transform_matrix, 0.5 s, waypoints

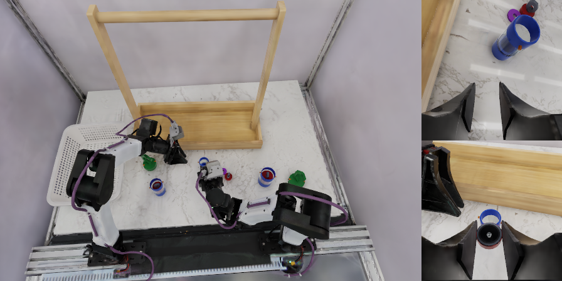R 261 -30 136, 98 19 -8, 19 -98 0, 31. L 345 59 59, 0 -88 -47, -94 -15 30, 30. Camera -105 -36 965, 50 -2 -87, -6 -100 -1
right matrix: 0.078 0.189 0.979 0.261 0.011 -0.982 0.188 -0.030 0.997 -0.004 -0.079 0.136; gripper: 0.031
left matrix: 0.339 -0.941 -0.005 0.345 -0.443 -0.155 -0.883 0.059 0.830 0.301 -0.469 0.059; gripper: 0.030

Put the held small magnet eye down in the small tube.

right matrix: 0.079 0.191 0.978 0.258 0.035 -0.981 0.189 -0.033 0.996 0.019 -0.084 0.128; gripper: 0.000
left matrix: 0.360 -0.933 -0.019 0.340 -0.436 -0.150 -0.887 0.059 0.825 0.328 -0.461 0.056; gripper: 0.031
